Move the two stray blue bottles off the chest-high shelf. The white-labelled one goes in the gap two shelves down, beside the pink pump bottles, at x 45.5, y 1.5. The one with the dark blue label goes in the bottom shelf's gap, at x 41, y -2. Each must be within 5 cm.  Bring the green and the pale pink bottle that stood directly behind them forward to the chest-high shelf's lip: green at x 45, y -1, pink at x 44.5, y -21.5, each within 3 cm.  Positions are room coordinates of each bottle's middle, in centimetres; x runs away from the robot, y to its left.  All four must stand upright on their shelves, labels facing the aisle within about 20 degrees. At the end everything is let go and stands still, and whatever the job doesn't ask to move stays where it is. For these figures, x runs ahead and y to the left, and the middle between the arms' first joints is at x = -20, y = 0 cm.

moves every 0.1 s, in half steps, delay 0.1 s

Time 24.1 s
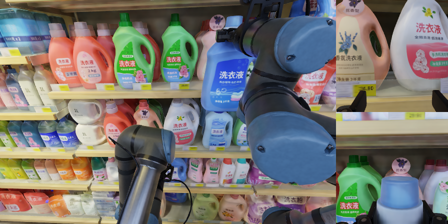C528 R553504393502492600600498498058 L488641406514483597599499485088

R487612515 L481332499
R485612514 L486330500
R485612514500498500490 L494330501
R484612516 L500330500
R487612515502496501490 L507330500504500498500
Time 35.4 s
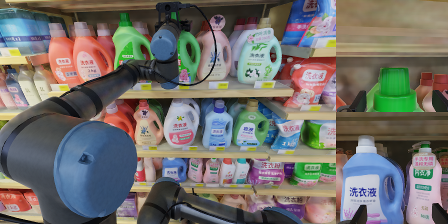C528 R525707405504489599600497496087 L512487448517473595598500482088

R530344499 L488514436
R527342499502504501500 L483518408
R530344499502504501500 L471524387
R528344498 L463526385
R530344499503504499500 L435524397
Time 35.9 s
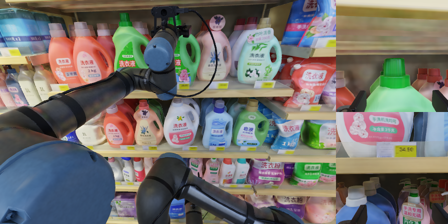C528 R532671405507488599600498493087 L507493429518473595598501482088

R530344499 L414520409
R530344499503504499500 L397514434501502498500
R530342499502504501500 L399510445
R528342498502506501500 L423504464
R530344499 L448502474
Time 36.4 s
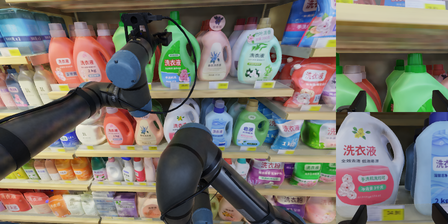C528 R538635405510486599599498490087 L487497413518472594598500481088

R530344499502504501500 L478500490
R530346499502504501500 L489500495
R529344496
R531344497501504498500
R531344497503504499500
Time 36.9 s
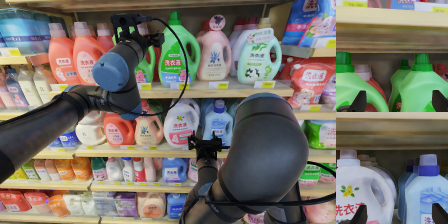C528 R545598405513486598599498487087 L484497412518472594598500481088

R530346499
R530346499502504501500
R530346499
R529344500502506501500
R529346500
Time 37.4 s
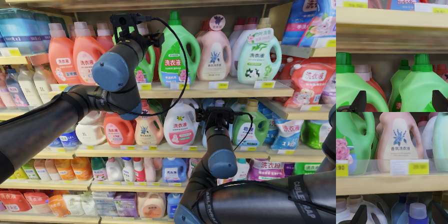C528 R551562404516484597599499484087 L484497412518472594598500481088

R526346511502506501500
R527348521
R521358546503504499500
R520368560
R512390581
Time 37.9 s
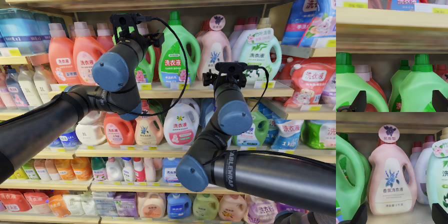C528 R557528412519482597598499480087 L484497412518472594598500481088

R509404589
R503424604
R502432610
R497448614
R496454611
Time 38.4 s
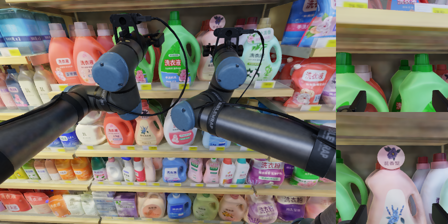C528 R558509434519482597598499480087 L484497412518472594598500481088

R496470583
R498480559
R499494526
R498500513
R499506502
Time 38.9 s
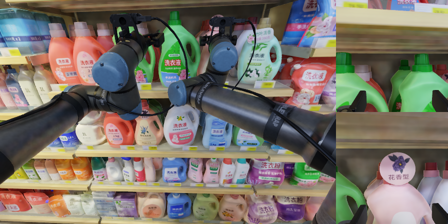C528 R558504447519482597598499480087 L484497412518472594598500481088

R499504502
R499504502
R499504502
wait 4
R503492514
R505484528
R512468557502496501500
